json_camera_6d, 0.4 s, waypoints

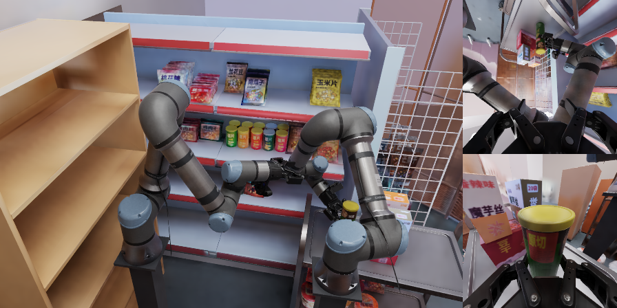R 540 317 1610, 52 76 -38, -81 30 -49, 68. L 266 62 1316, 89 1 46, -40 -50 77, 88. Camera 1272, 0 -84 -54
{"right": {"position": [0.540, 0.317, 1.610], "rotation": [0.262, -0.569, -0.780, -0.815, 0.303, -0.495], "gripper": 0.068}, "left": {"position": [0.266, 0.062, 1.316], "rotation": [-0.236, 0.867, 0.438, -0.397, -0.497, 0.771], "gripper": 0.088}}

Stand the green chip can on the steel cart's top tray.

{"right": {"position": [0.540, 0.322, 1.613], "rotation": [0.261, -0.569, -0.780, -0.815, 0.303, -0.494], "gripper": 0.028}, "left": {"position": [0.267, 0.062, 1.316], "rotation": [-0.236, 0.868, 0.438, -0.397, -0.497, 0.772], "gripper": 0.087}}
